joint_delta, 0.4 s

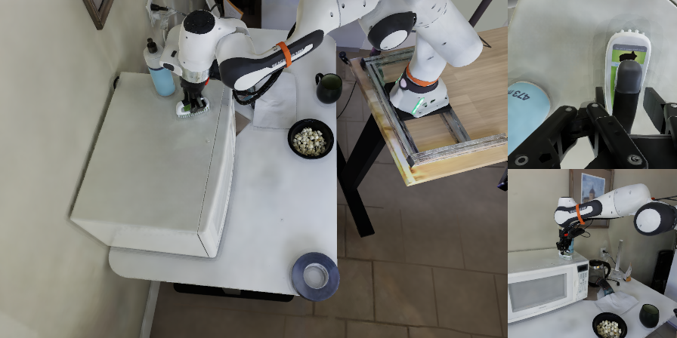R joints 8 46 -9 -57 -1 114 -12, 816 16 354, 19 -12 -98, -23 96 -16, 44. Camera 782 720 1275, -10 -43 -90, -97 23 0

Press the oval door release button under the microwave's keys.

R501493499499499494503501
